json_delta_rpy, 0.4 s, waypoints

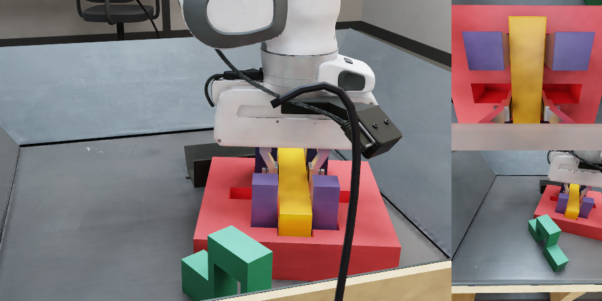R 678 -120 64, 0 0 -100, -95 32 0, 37. Camera 430 -727 390, 23 89 -39, 97 -25 0

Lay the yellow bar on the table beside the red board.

{"arm": {"position": {"x": -11.3, "y": 2.3, "z": 60.3}, "grip": 0.00}}
